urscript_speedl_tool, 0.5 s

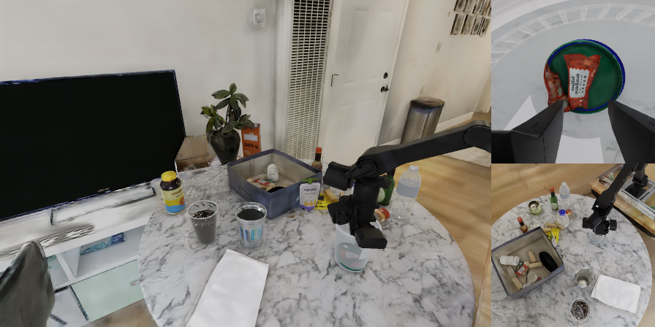R 292 493 504, 0 100 0, 8 0 100, 34. Camera 574, -1 44 90, 100 3 0

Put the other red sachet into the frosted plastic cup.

speedl(in_tool([0.000, -0.001, -0.051, 0.00, 0.00, 0.00]), a=5)
rq_move(155)
